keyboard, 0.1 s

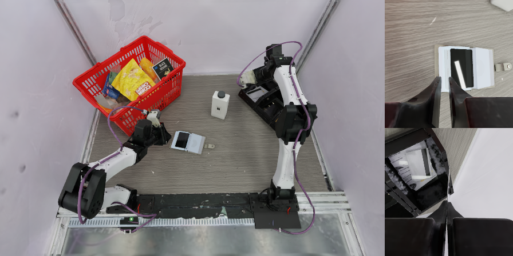R 304 776 734, -24 84 49, -34 -55 77, 0. L -145 875 471, 42 56 71, 90 -38 -24, 10. Camera 952, -3 86 50, 100 3 0

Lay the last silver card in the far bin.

R> d2 f1 w5 x1 L> a1 f1 j1 x1
